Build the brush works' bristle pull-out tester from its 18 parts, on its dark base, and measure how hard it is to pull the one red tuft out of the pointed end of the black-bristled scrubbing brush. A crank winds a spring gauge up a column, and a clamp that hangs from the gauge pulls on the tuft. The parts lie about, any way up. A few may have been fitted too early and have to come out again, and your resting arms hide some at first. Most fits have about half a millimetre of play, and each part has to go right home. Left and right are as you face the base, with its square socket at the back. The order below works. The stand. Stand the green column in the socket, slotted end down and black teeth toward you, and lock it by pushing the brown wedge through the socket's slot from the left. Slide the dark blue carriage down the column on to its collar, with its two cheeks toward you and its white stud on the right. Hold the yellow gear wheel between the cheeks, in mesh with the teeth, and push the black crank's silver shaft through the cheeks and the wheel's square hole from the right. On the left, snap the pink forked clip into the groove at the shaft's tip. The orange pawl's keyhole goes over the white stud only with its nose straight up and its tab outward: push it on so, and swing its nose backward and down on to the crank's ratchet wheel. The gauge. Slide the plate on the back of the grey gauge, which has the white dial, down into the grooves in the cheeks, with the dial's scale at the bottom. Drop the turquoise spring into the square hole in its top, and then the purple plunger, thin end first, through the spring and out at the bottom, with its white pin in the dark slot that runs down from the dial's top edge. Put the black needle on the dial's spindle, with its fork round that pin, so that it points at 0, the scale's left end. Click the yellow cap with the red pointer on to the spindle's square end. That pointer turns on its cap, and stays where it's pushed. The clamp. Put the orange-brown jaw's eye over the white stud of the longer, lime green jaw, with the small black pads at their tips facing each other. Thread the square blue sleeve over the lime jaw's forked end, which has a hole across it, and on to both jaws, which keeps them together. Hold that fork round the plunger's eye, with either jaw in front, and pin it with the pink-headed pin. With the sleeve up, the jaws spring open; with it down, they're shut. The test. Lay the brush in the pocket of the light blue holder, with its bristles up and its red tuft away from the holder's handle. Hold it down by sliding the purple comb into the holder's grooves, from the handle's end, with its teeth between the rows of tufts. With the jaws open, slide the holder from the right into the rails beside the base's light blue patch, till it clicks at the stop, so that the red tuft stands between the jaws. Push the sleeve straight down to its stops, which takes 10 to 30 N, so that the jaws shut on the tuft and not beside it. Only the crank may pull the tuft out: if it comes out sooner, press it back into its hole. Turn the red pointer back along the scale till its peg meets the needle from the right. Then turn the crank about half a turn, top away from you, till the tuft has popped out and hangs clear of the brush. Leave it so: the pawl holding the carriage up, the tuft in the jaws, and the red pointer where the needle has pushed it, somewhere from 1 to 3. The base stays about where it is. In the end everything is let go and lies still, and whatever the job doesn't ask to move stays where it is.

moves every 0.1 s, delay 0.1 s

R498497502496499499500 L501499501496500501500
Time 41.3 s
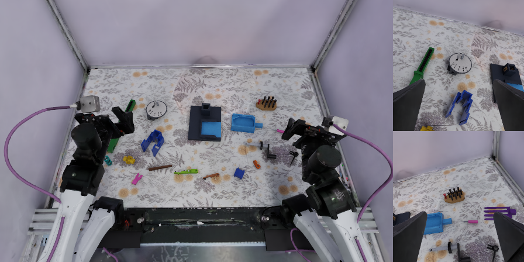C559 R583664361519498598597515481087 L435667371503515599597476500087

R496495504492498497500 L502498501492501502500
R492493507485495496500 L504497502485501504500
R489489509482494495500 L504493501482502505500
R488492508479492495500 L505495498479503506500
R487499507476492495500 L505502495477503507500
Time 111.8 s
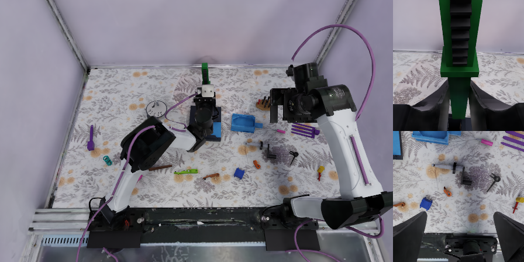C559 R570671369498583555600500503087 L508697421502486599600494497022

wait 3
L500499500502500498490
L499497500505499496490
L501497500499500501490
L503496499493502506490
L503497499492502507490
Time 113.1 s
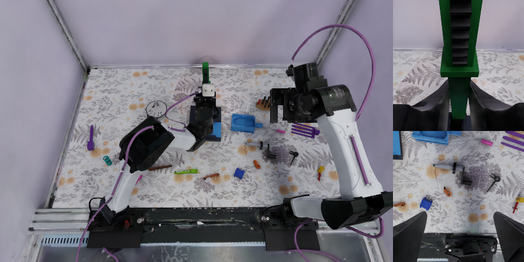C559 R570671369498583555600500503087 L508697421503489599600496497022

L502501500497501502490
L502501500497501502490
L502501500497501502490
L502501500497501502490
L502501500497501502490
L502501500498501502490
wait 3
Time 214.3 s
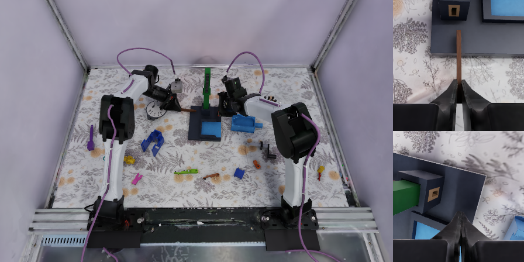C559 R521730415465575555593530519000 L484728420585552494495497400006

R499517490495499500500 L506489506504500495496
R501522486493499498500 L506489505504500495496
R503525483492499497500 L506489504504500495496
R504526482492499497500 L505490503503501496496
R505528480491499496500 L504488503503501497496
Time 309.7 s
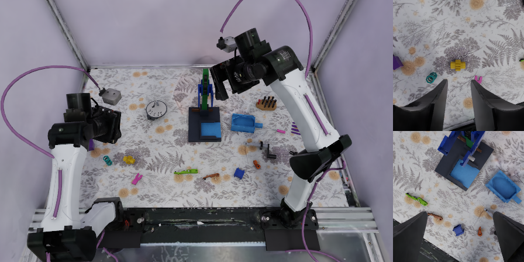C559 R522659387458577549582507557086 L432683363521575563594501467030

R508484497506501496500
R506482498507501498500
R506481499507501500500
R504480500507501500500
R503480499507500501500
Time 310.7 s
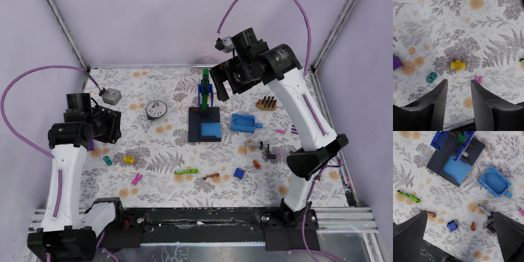C559 R524658386464578551582501557086 L432683363521575563594501467030

R501491500503500502500
R500496500
hold
R498502502
R498503502
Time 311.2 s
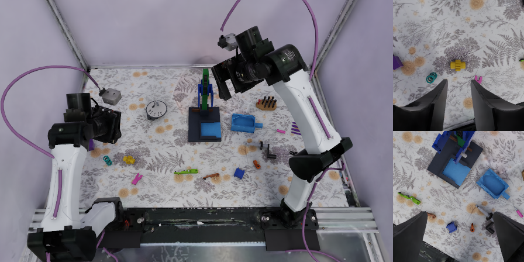C559 R525654385463576554582500557086 L432683363521575563594501467030

R499503502
R499504501
R499504500
R499504500
R500504500
R499504500
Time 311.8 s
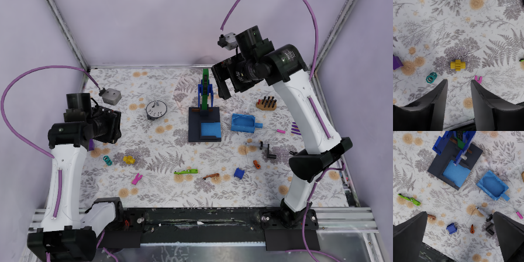C559 R524654386462575554582500557086 L432683363521575563594501467030

R499503500
hold
hold
R512501498500504500500
R524500497500508500500
R538499492501512501500
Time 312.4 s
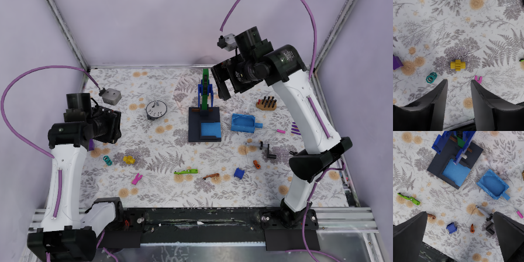C559 R525656385463576553582500557086 L432683363521575563594501467030

R548492491504516502500
R552490489506518503500
R549491489507519502500
R547497489506519502500
R545503490505519501500
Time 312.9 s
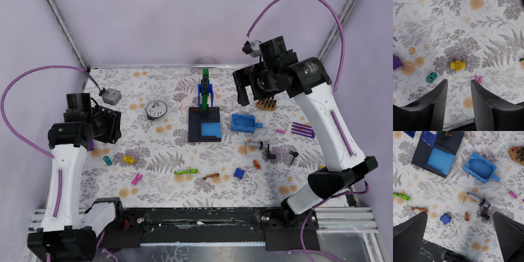C559 R542656380472575560590500543086 L432683363521575563594501467030

R545507488504520501500
R544508487505520501500
R540507487505519502500
R531504492504515501500
R525503494504513501500
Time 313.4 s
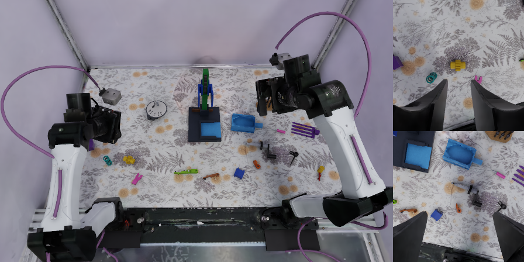C559 R558660373484573567597500523086 L432683363521575563594501467030

R521506496503511501500
R520509495502511500500
R519506495502510500500
R515502497503509500500
R512501500502508500500
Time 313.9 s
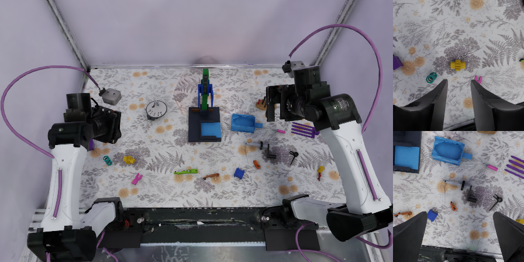C559 R565663370490571570599500514086 L432683363521575563594501467030

R511502500502507500500
R511503500501507500500
R512504499501507500500
R513503498501508500500
R512502499502507500500
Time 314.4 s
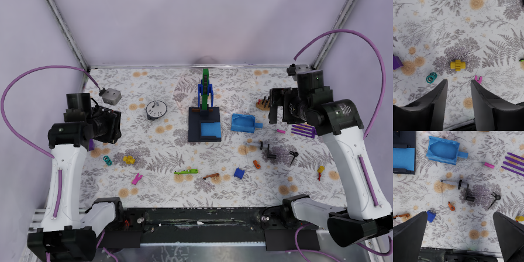C559 R567664369493570571600500510086 L432683363521575563594501467030

R509501500501506500500
R507500501501505500500
R506500502501504500500
R505500503501504500500
R505500502501504500500
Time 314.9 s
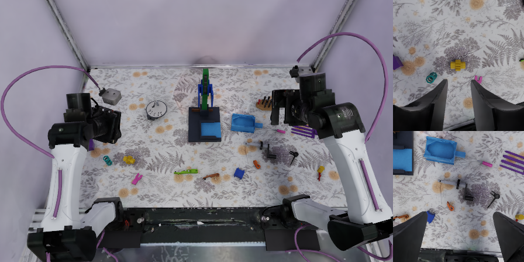C559 R569665368495570571600500507086 L432683363521575563594501467030

R504500502501504500500
R503500501
R502500501
hold
hold
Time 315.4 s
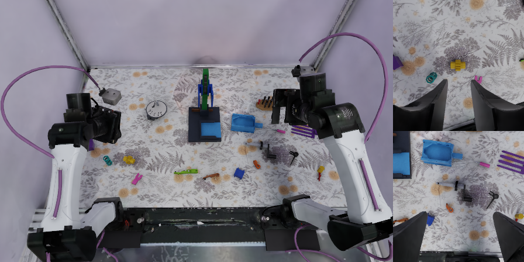C559 R570665369497569572600500504086 L432683363521575563594501467030

hold
hold
L502492501499497501540
L505485503499494501540
L509475505499488501540
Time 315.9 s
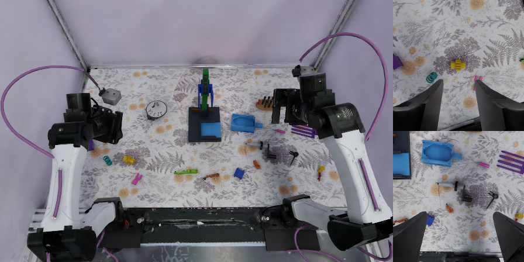C559 R570665369497569572600500503086 L432682363520575563595501468055

L513470507499483501519
L513470506500478500514
L512472506501474500505
L507477504502474499500
L504480504503476499500
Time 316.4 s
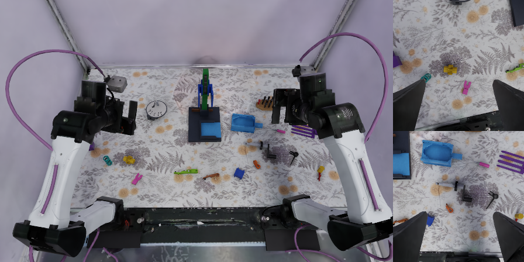C559 R570665369497569572600500503086 L440671366512574567598502480087

L500485504503479499500
L499487504503483499500
L497491503502487500500
L496494502501491500500
L495496501501493501500
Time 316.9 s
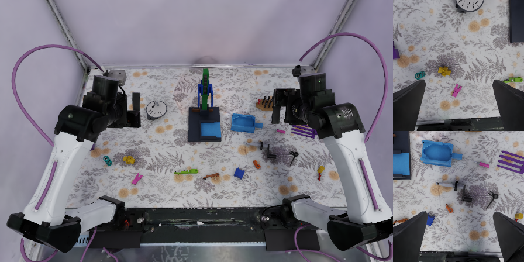C559 R570665369497569572600500503086 L442666367502572570600501497087

L496496501501495501500
L497496502501496501500
L498496502501497501500
L499497501
L499498501
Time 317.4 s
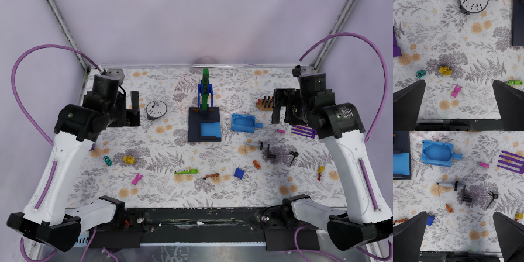C559 R570665369497569572600500503086 L441666367499571570600501501087

hold
hold
hold
hold
hold
L509499503501504500460
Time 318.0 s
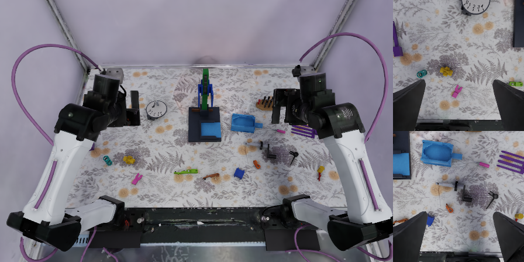C559 R570665369497569572600500503086 L441665367498571571600501502087

L517497505502508499460
L532500508504514498460
L541503510506518497484
L538503510507517497488
L541510509506518497500
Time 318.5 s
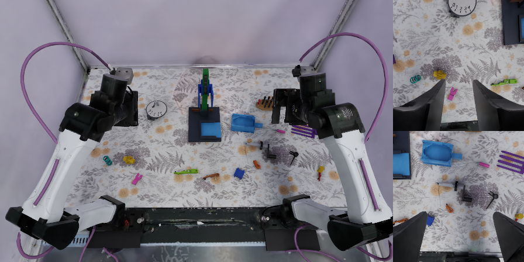C559 R570665369497569572600500503086 L449665368506569572600501491034

L543512507507520496500
L539510505507518496500
L542510503508519495500
L544508500509520494500
L539506499509518494500
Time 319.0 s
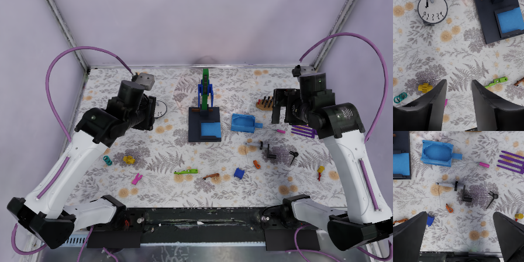C559 R570665369497569572600500503086 L462671370521567572596500472033

L541507496509520494500
L543506494510520493500
L539504493509519494500
L540506489509520493500
L540505488510520493500
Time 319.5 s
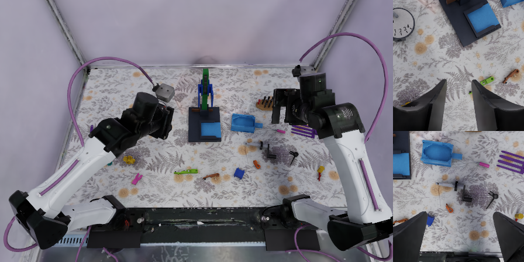C559 R570665369497569572600500503086 L476677367538562569588498453033

L536506488509518493500
L538506483509520493500
L538505482510521492500
L533504483509518492500
L539504486509520492500
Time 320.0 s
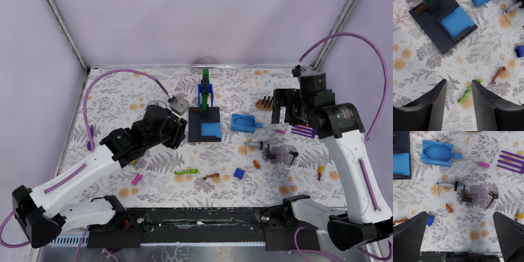C559 R570665369497569572600500503086 L488682362554556563577498436033

L544502493509521492500
L539501496508519493500
L542506503506519495500
L542508509506519496500
L546508513506520496500
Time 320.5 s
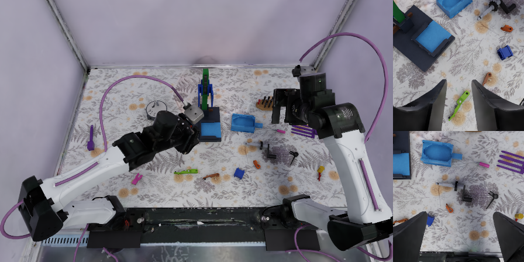C559 R570665369497569572600500503086 L501685360567550555564499423033

L548507514507521495500
L549499517508522492500
L548494519509521490500
L546496520510521489500
L545500519510522490500
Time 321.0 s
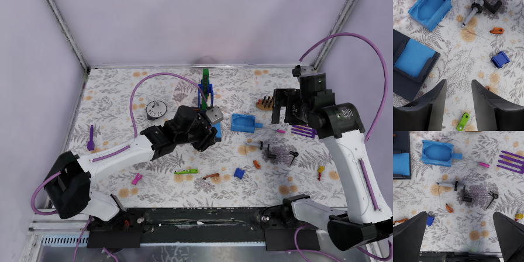C559 R570665369497569572600500503086 L517695366576551540547499412033

L542503517510522490500
L541505518511522490500
L539507517511522489500
L537508515511521489500
L535511514511521488500
